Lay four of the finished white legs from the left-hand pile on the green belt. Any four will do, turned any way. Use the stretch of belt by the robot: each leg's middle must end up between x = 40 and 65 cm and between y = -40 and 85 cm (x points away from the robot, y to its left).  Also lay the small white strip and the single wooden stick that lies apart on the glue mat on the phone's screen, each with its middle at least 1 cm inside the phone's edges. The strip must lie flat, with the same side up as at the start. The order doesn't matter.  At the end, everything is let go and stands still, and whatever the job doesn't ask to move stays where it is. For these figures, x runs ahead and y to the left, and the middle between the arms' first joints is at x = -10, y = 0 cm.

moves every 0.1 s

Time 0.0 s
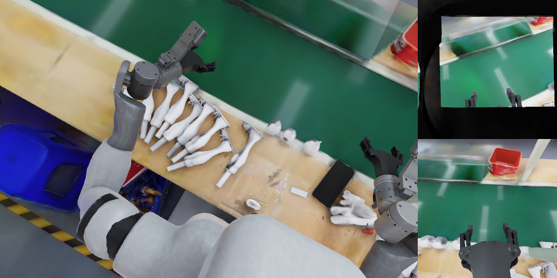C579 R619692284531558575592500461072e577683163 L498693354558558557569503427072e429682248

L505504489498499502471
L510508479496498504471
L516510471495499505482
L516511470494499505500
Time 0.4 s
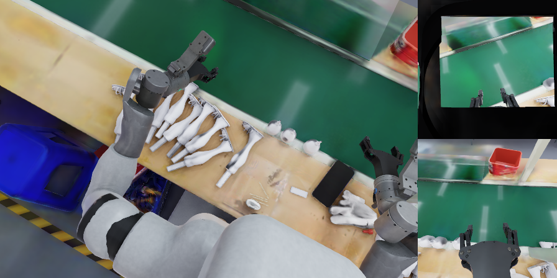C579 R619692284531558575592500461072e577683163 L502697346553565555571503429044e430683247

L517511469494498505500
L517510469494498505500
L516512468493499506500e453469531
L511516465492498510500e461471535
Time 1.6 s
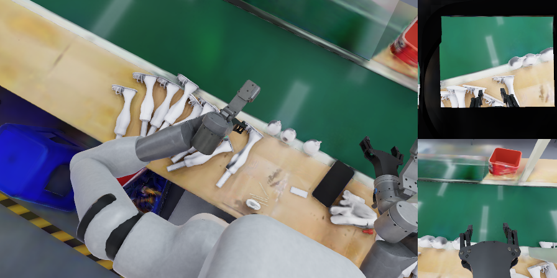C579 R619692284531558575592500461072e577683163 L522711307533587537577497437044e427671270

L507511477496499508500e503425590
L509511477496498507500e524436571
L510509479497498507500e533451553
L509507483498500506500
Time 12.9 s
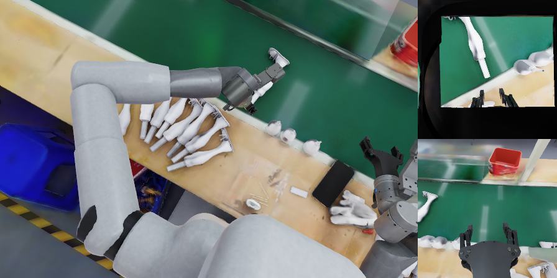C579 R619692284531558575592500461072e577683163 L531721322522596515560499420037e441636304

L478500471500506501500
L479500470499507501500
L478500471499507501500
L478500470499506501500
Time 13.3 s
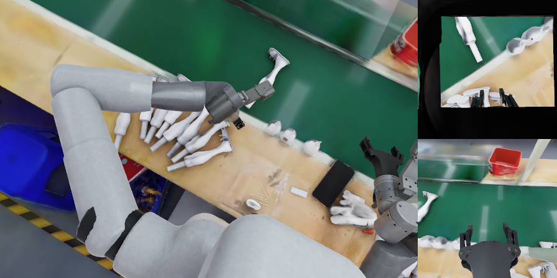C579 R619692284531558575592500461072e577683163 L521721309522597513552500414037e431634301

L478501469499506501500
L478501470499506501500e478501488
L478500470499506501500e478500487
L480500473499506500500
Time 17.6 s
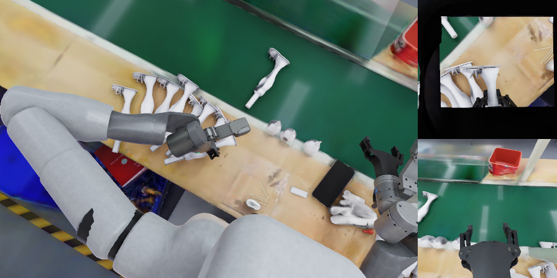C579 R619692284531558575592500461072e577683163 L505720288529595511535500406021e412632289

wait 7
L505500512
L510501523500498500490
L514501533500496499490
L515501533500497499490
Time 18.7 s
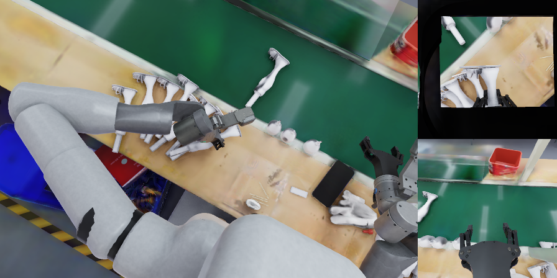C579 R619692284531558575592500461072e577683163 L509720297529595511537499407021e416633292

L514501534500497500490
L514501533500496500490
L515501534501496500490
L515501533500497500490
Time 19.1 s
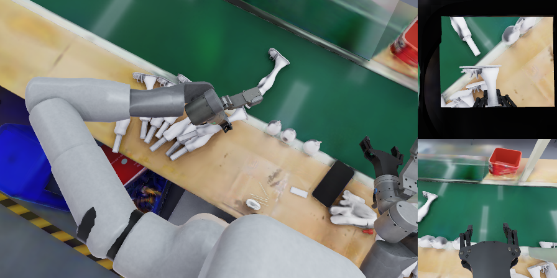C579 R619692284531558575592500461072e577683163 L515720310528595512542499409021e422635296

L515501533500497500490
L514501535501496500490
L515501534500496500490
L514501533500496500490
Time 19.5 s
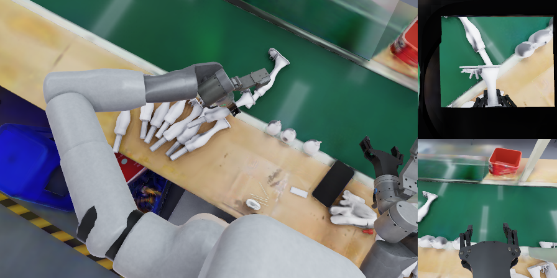C579 R619692284531558575592500461072e577683163 L521721323528595513546499411021e430636300

L514501534500496500490
L514501533500497500490
L515501534501497500490
L515501533500496500490e524494510
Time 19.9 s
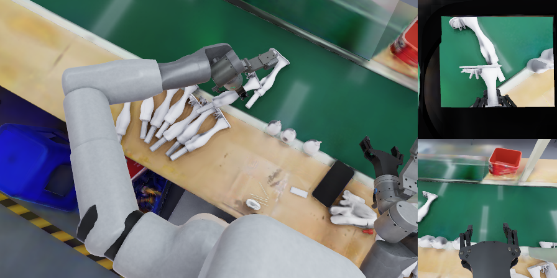C579 R619692284531558575592500461072e577683163 L528721336527595514549499413021e438637303

L514501533500496500490e525492510
L513501535501496500490
L513501534501496500490
L513502533500497500490
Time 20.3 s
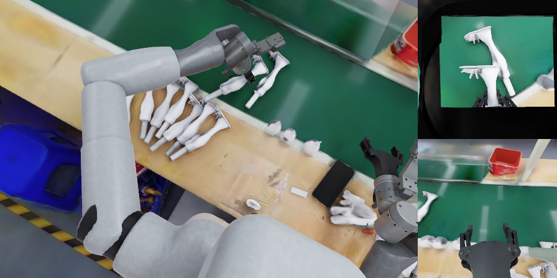C579 R619692284531558575592500461072e577683163 L534722349527595516553499415021e449635306

L513502533500497500490
L512503533500496500490
L512510531500496501490
L511516529500496501490e539498500
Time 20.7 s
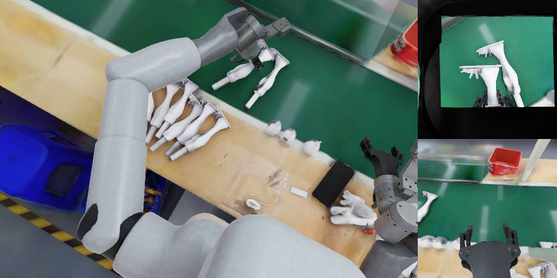C579 R619692284531558575592500461072e577683163 L540725361526595516557499418021e462636307

L507522520e532502498
L501522515
L499522508
L499514503
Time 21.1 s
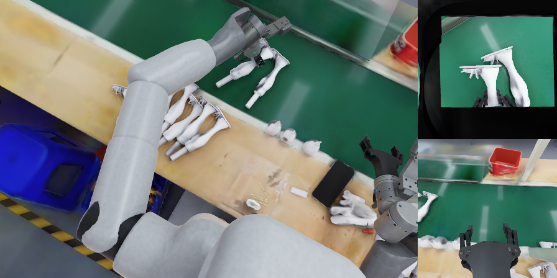C579 R619692284531558575592500461072e577683163 L542732366526595517558499419021e472637306

L498512501
L498513501
L498514500
L498511500
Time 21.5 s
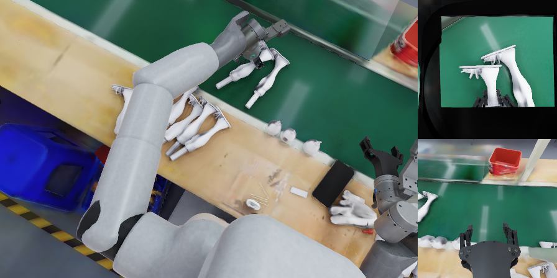C579 R619692284531558575592500461072e577683163 L542736367526595517558499419021e475639305

L498509500
L498509500
L498510500
L498510500
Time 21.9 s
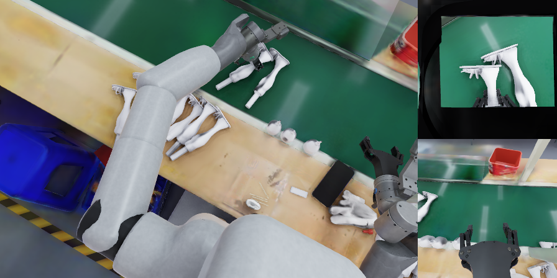C579 R619692284531558575592500461072e577683163 L542739367526595517558499419021e476641304

L498507500500499500518
L498503500500499500518
L499502500500500500515
L499502500
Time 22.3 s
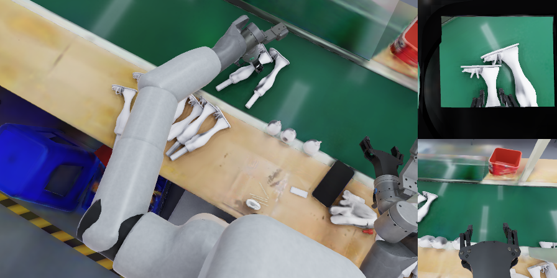C579 R619692284531558575592500461072e577683163 L542740367526595518559499419037e477641304

L498502500
L498502500
L498501500
L499501500
hold
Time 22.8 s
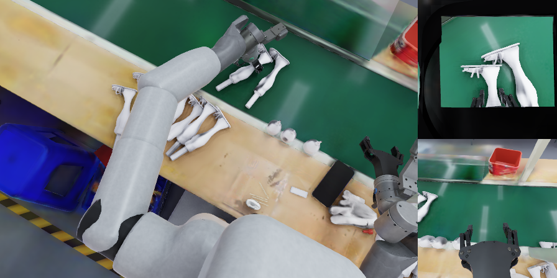C579 R619692284531558575592500461072e577683163 L542740367526595518559499419037e476641304

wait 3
L500486500
L500473500
L500463501
L499463499
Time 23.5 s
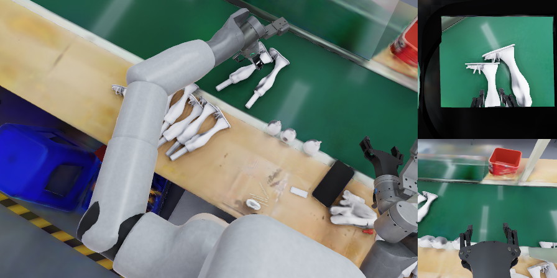C579 R619692284531558575592500461072e577683163 L541731366525595517559499419037e470637306

L491469494501498499507
L484473491501497499507
L477484486500497499500
L474491485501496499500
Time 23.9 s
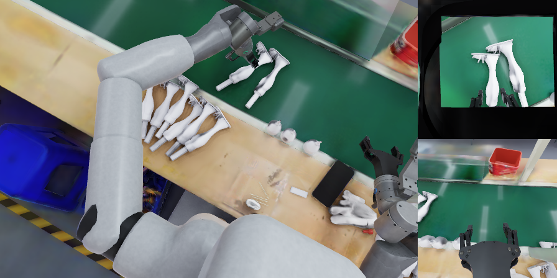C579 R619692284531558575592500461072e577683163 L533722362525595520563500422044e455634307

L472497483501496499500
L472499482500496499500
L472499482500496499500
L472499483501496499500e467493492
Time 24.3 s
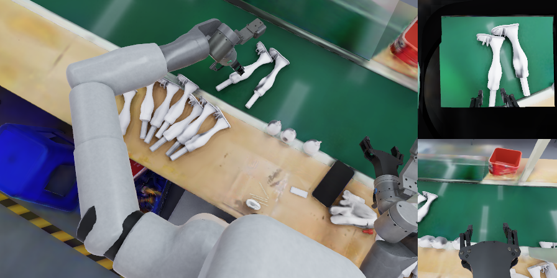C579 R619692284531558575592500461072e577683163 L521722356525594522568499427044e440634304

L472499483501496499500e468492491
L470499484501496500500
L471499484500496499500
L471500482500496499500
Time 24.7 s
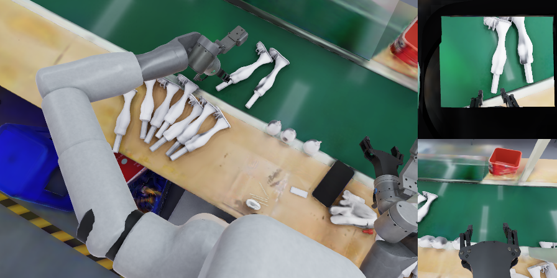C579 R619692284531558575592500461072e577683163 L509721350524594525573499431044e427631300

L470499483501496500500
L471499482500496500500
L471500482500496500500
L470500483501496500500
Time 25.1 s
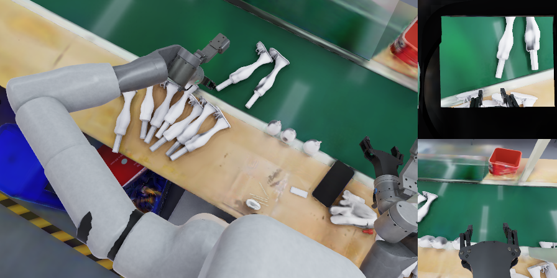C579 R619692284531558575592500461072e577683163 L497721343523593527577499436044e416628293

L470500483500495499500
L470500483500495499500
L483500489
L486501489500498500500
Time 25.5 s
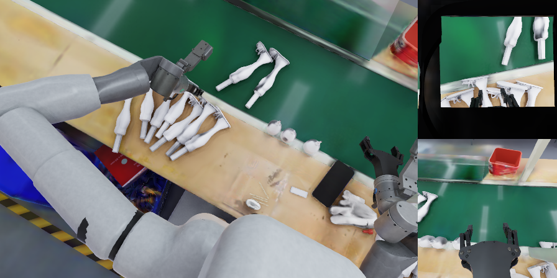C579 R619692284531558575592500461072e577683163 L487721338523593529580499441044e408625287

L484499489
L480500489500498501500
L490500493
L492500494500498500500
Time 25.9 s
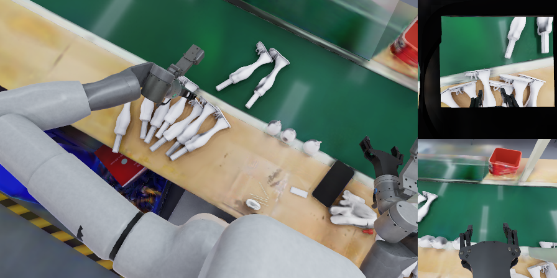C579 R619692284531558575592500461072e577683163 L481721335522593530582499443044e405623283

L491500495
L490500495
L493500495500499500500
L494500495
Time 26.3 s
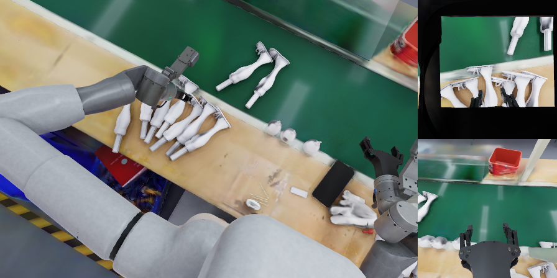C579 R619692284531558575592500461072e577683163 L478721333521593530583499444044e402622280

L494500495500499500500
L493500496
L494500496500499500500
L497500497
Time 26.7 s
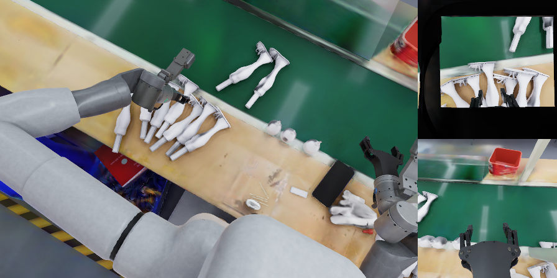C579 R619692284531558575592500461072e577683163 L476721332521593531584499445044e401621279

hold
hold
hold
L500509499
L500519499
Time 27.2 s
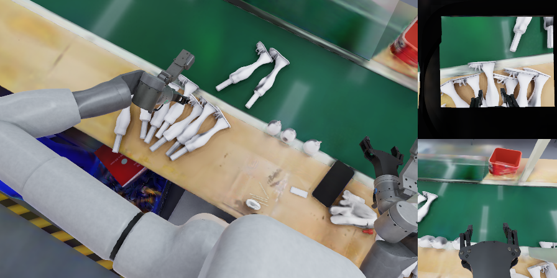C579 R619692284531558575592500461072e577683163 L475723332521593531584500446044e402621279

L500526498
L499528498
L499527498
L499526498500499500500
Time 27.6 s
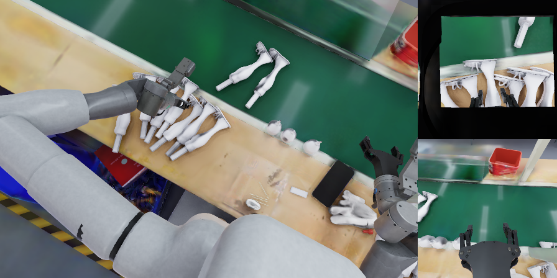C579 R619692284531558575592500461072e577683163 L475734332521593532584500446044e404625282

L499521499
L499518498
L500510500500500500460
L500504499500501500460
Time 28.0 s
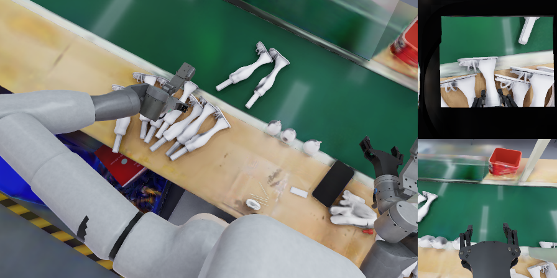C579 R619692284531558575592500461072e577683163 L475739331521593532584500446030e406627284

L500500500500501500470
L500500500499500500471
L500500500499500500471
L500500500500500500471
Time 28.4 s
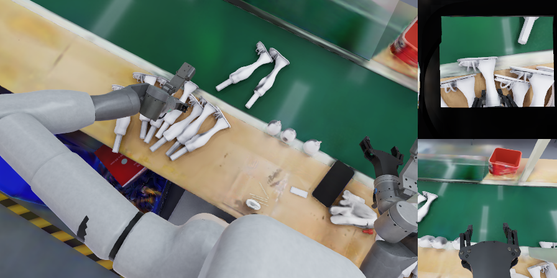C579 R619692284531558575592500461072e577683163 L475739331521593531584499446030e406626284

L500491500
L500482500
L502470502
L503463504
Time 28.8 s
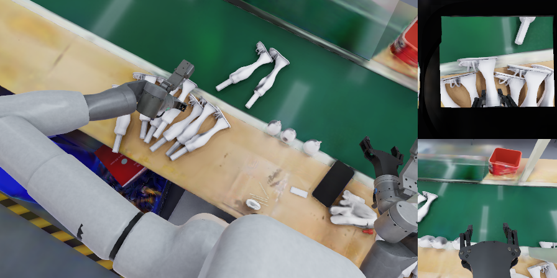C579 R619692284531558575592500461072e577683163 L475732330520593530584499446030e403624281

L503459504
L502458504
L503474503
L503490504
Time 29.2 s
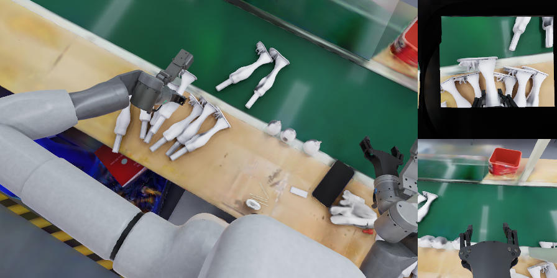C579 R619692284531558575592500461072e577683163 L475720331521593531584499446030e400620277

L502498501
L501498501
L501498501
L501498501
L501498501
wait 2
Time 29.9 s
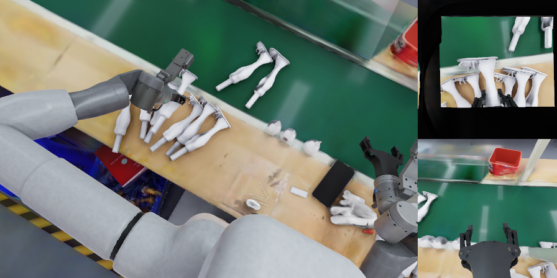C579 R619692284531558575592500461072e577683163 L475719331521593531584499446030e401620278

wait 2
L507501510
L514501520
L518501528
L518501530
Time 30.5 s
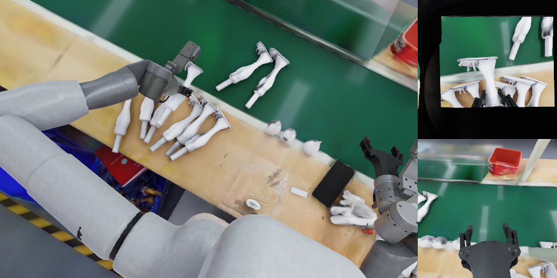C579 R619692284531558575592500461072e577683163 L481720339521593531584499446030e405623283

L519501531
L520501531
L519501530
L519502530
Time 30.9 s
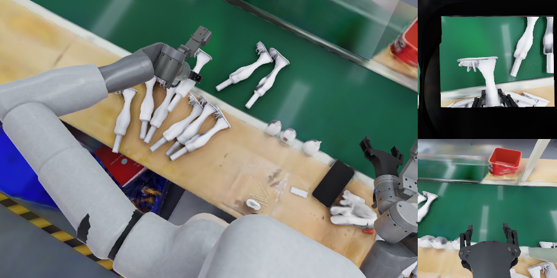C579 R619692284531558575592500461072e577683163 L488721351521593531584500446030e414627291

L520502530
L520501530
L519501530e525514514
L519501530e526515513
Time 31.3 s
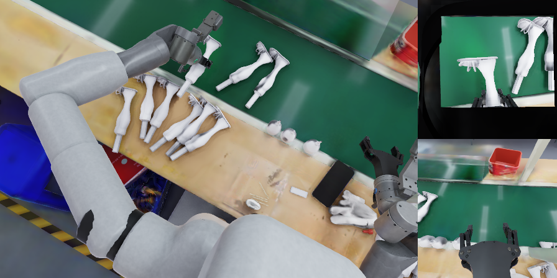C579 R619692284531558575592500461072e577683163 L496721363521593532584500446030e424631298

L520503528
L519503528
L519503529
L519503529
